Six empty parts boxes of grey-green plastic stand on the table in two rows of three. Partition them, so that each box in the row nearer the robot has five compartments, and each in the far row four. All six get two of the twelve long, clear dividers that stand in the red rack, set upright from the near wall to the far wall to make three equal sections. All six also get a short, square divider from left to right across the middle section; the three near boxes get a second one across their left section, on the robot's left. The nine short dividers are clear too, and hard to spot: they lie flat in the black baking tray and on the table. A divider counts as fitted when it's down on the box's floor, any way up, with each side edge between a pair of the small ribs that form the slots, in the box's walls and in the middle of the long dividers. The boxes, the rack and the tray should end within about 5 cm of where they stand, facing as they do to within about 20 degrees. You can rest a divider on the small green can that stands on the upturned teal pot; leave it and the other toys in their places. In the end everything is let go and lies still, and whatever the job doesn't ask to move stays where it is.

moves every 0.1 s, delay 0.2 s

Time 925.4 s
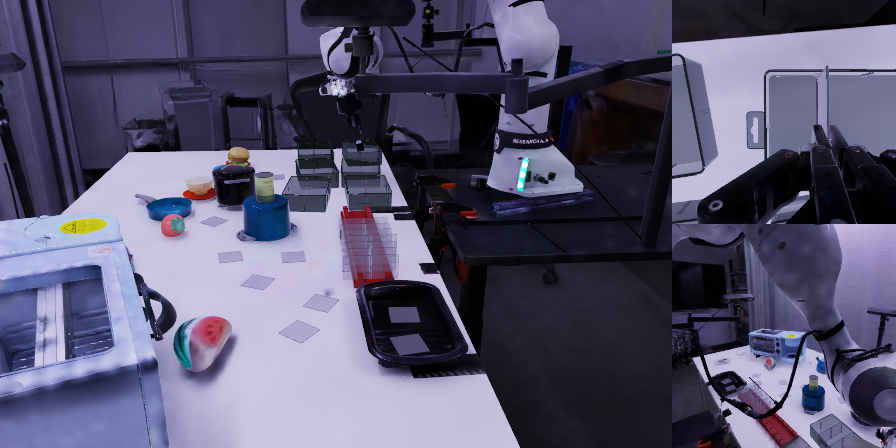C522 R517611666524597499497500400007e562465608

R487499496500501505493
R488499495500501505493
R491499495500500504493
R494499496
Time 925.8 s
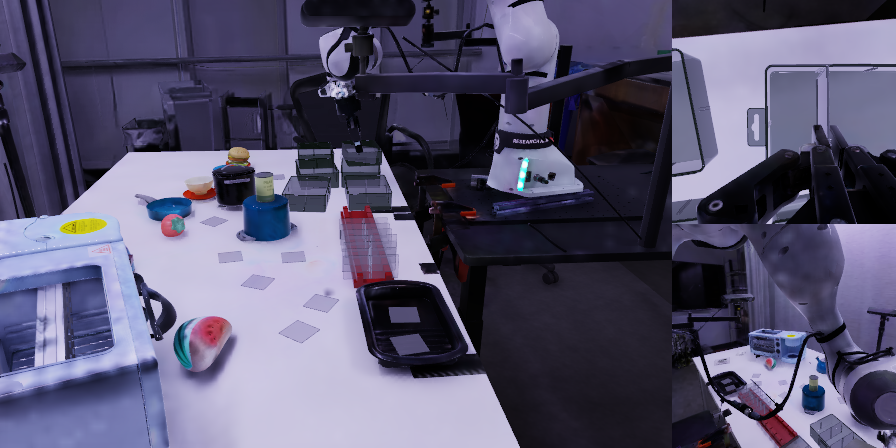C522 R515612666523597499496500400007e561466608

R498499496
R501499497
R502499498
R503499498
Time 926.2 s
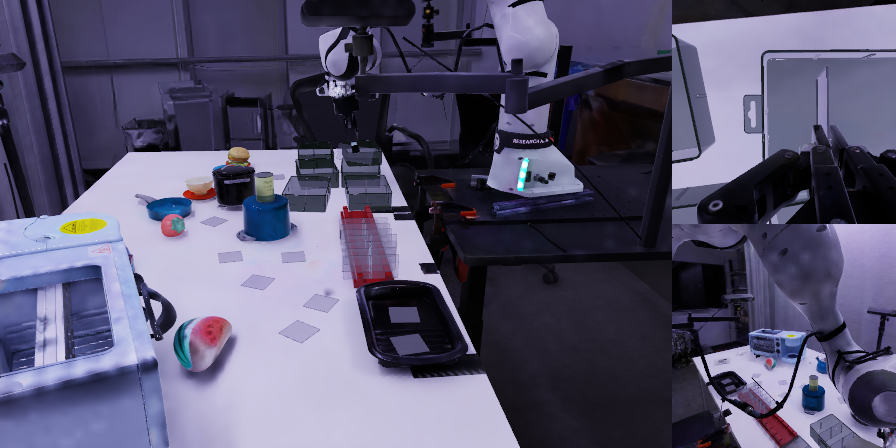C522 R513612665520598499496500400007e561466608

R503498499
R502498499
R501497499
R501497500
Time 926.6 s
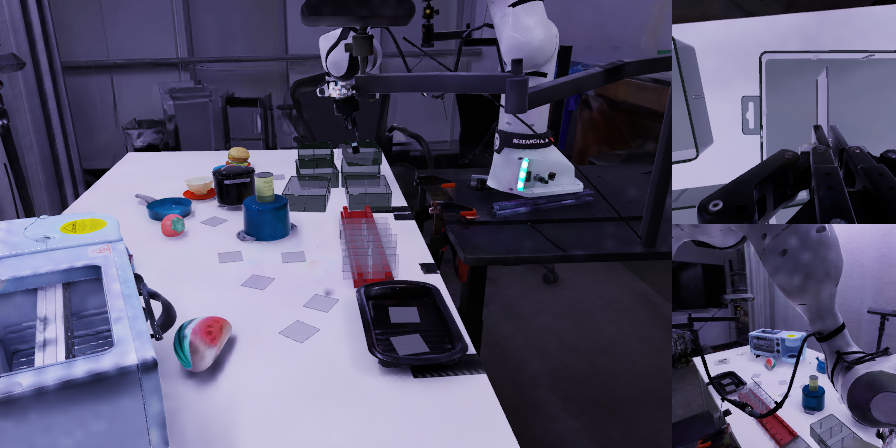C522 R513613665520598499496500400007e561466608

R501497500
R501498500
hold
hold
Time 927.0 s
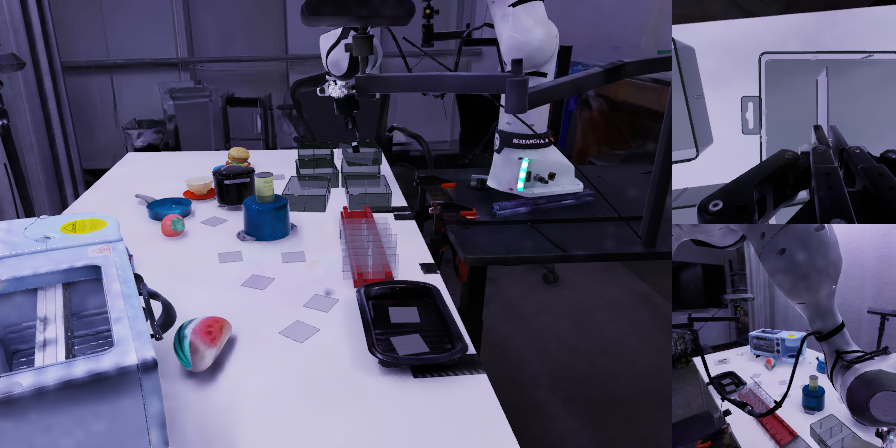C522 R513612665520598499496500400007e561466608

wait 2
R503501501
R506502501
R509502501
R508502501
R509501502500500499493
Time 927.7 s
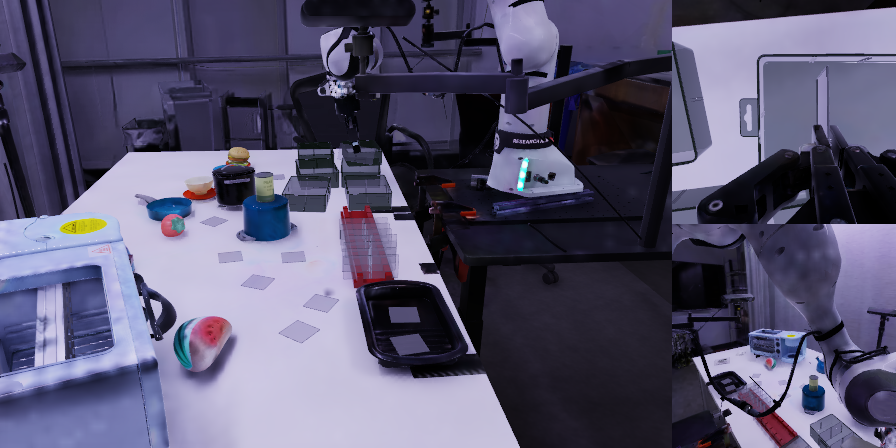C522 R514612664520598499496500400007e562465608

R509501502
R510501502
R508501502500500496493
R506502502500500494493
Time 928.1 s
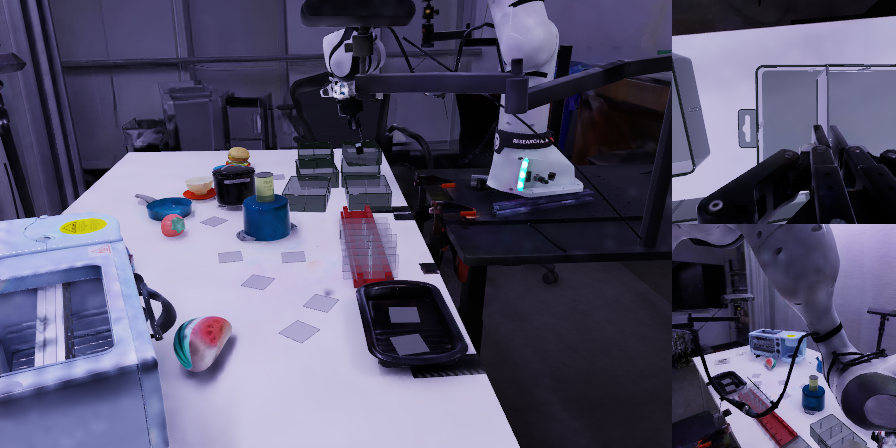C522 R516613664521598498496499400007e562465608

R503502504500500492493
R501504505500500489493
R498505507501500488493
R496508509502500487493
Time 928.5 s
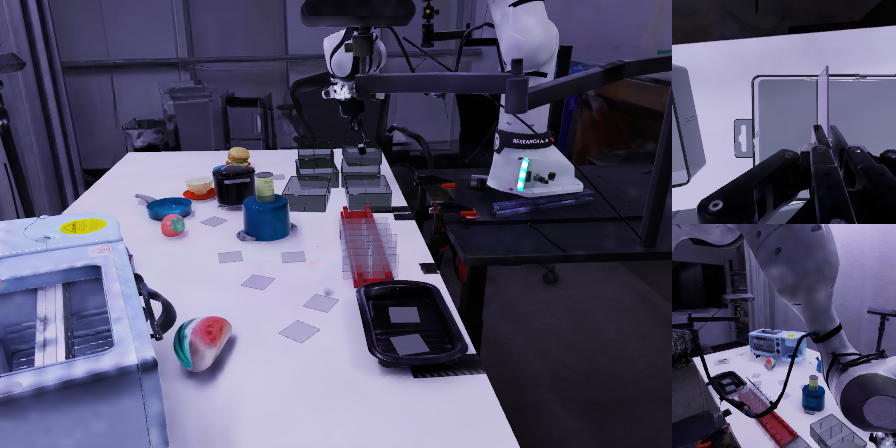C522 R518613663524597497496498400007e562465608

R496511509502500488493
R496513510502501490493
R497511510503501492493
R499509511503501494493
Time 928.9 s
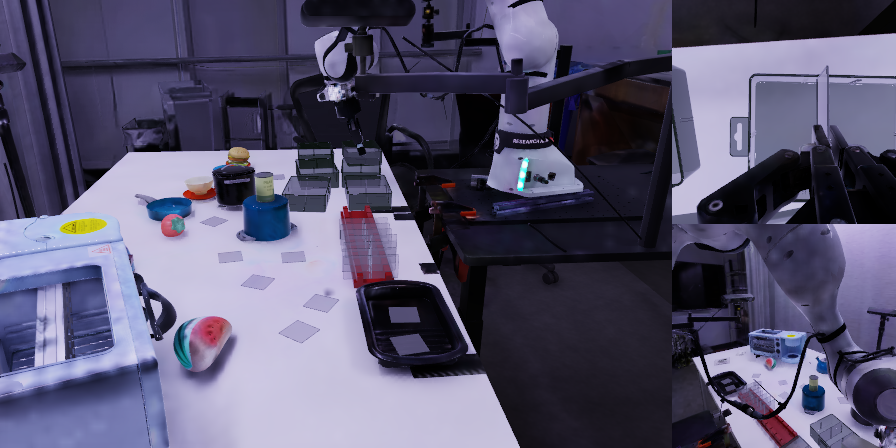C522 R518613662531595496497497400007e559467608

R500506510503501495493
R500504509503501495493
R500503509503501495493
R500503508503501495493
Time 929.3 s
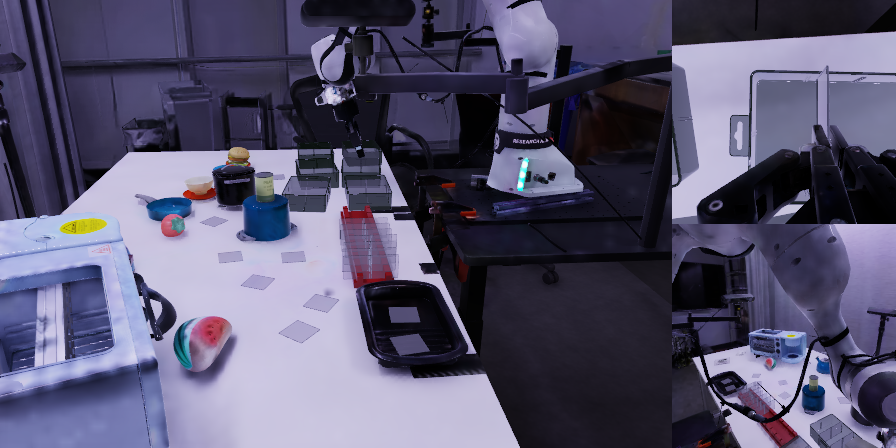C522 R517615663532595496497497400007e557469608

R499504507502501496493
R499504504501501497493
R499503503
hold
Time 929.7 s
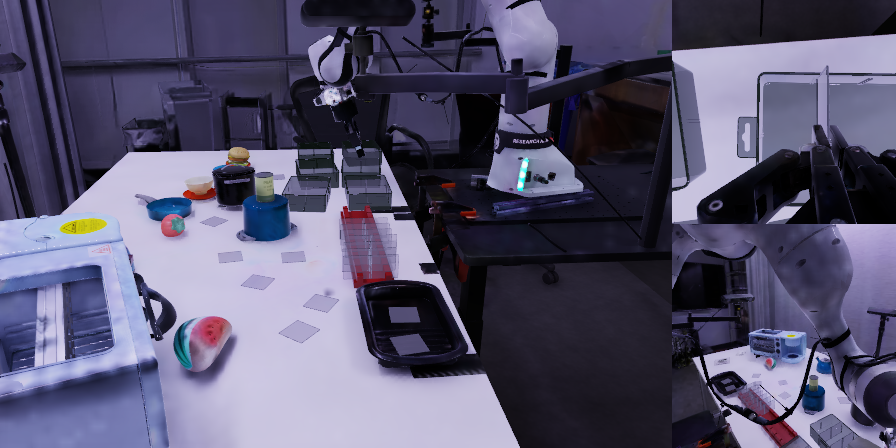C522 R517615664535593498497499400007e556470609

hold
hold
R501498499
R501498498
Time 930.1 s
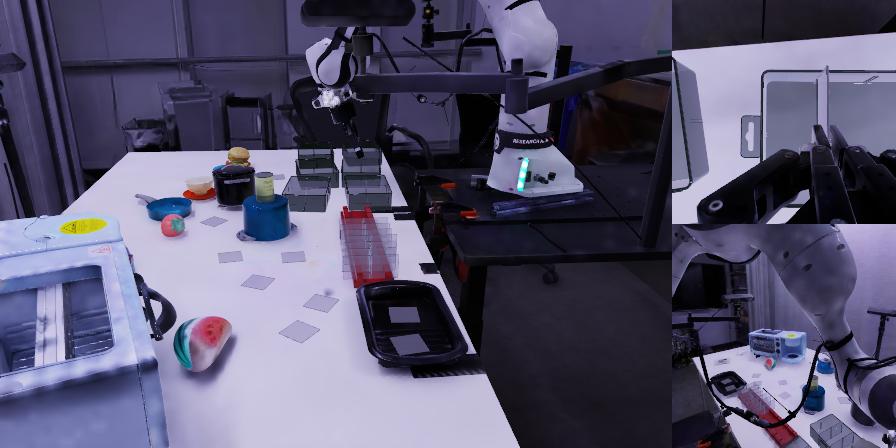C522 R517616665537593498496499400007e555472609

R501498498
R501498498
R501498498
R501498498
R501498498
R501498498
R501498498
R501498498
R501499498
R501499498
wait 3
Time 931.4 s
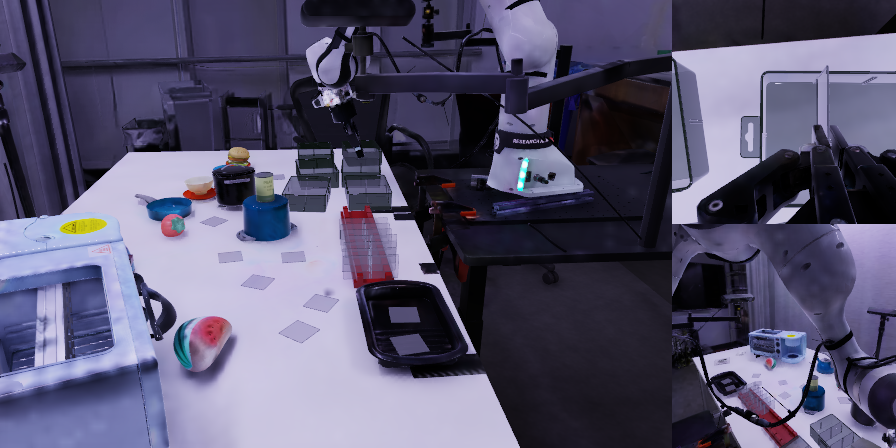C522 R517616665537593498496499400007e555471609

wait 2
R499504500
R499507500
R498509500
R498508500
R498508499
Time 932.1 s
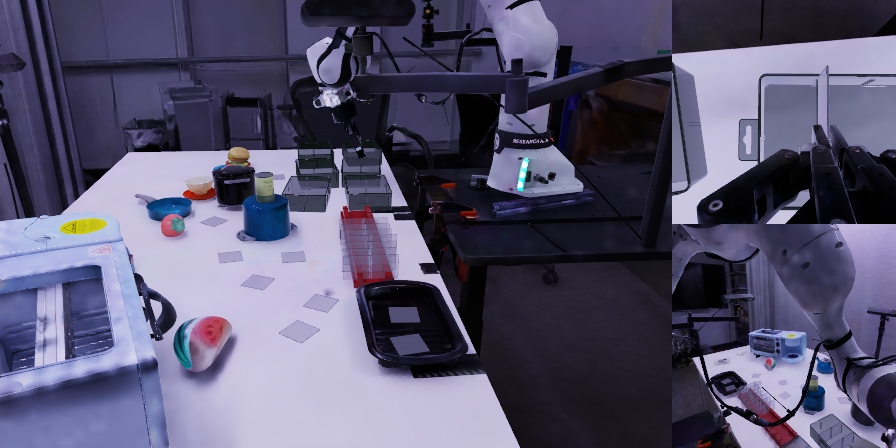C522 R518616665537593497496499400007e555471609

R497508500
R497507500
R497507501
R497507501
R497507501
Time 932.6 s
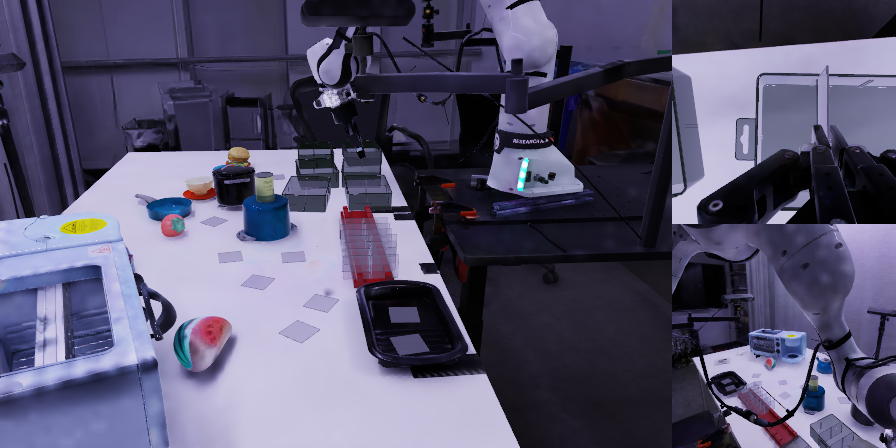C522 R518616664537593497496499400007e555471609

R497506502
R497505502
R497504502
R497504502
R498501502
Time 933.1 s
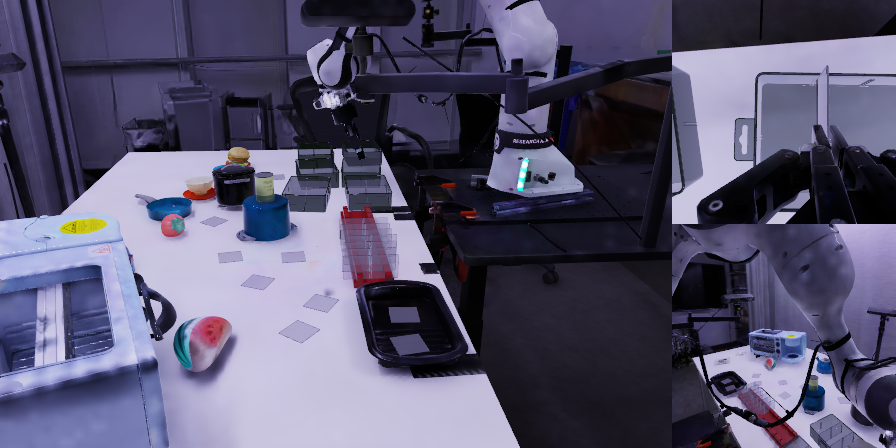C522 R518617664537593498496499400007e555472609

R498498502
R498495501
R498492501
R499494502500501501493
R499496503501502500493
R500496503
R500496503
R500496503
R500496503
R500496503
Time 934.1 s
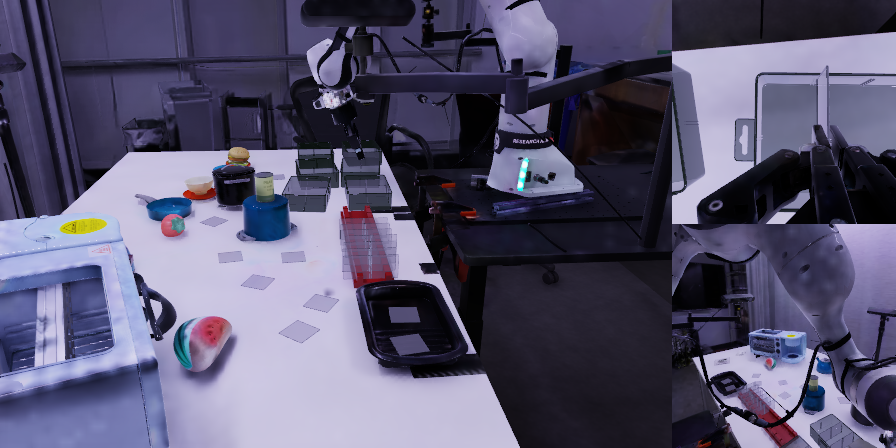C522 R517617664536593498496499400007e555472609

R500496503
R501496502
R501497502
R502497500
